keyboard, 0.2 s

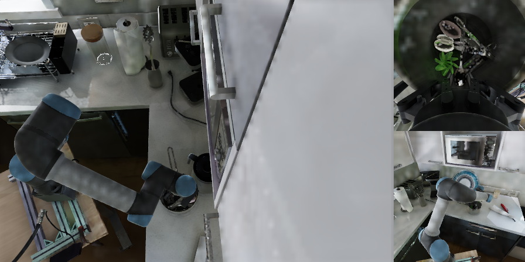R -116 1176 314, -28 93 24, -64 1 -77, 41. Camera 1238, 0 89 46, 100 0 0

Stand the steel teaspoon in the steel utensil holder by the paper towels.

> x1
